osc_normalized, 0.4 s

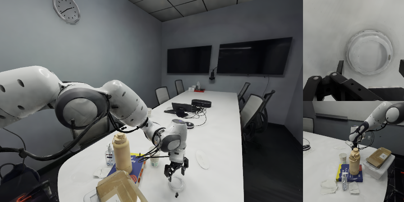R 640 -336 48, -2 0 -100, 86 -52 -2, 88. Camera 104 -516 653, 81 52 -27, 53 -85 -1

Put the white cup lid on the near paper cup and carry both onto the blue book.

[0.001, 0.003, 0.004, -0.003, -0.001, -0.006, -1.00]
